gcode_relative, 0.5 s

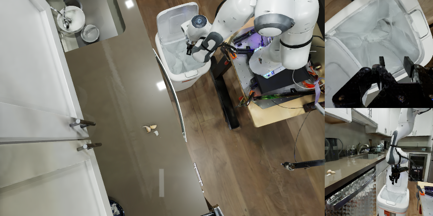R 353 -226 -191, 0 -1 -100, 52 85 0, 41. Camera 668 222 1149, -4 -11 -99, -95 30 0

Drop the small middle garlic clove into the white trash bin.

G91 G1 X28.4 Y32.1 Z87.8 A0.1 B0.1 C4.0 S29.6
